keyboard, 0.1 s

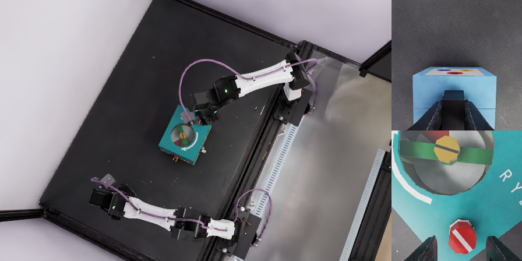R 23 1193 315, -31 94 -16, -46 0 89, 35. L -290 1290 32, -19 96 21, 72 -1 69, 14. Camera 1369, 0 98 22, 100 0 0

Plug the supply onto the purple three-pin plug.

L> d11 w5 e4 x14
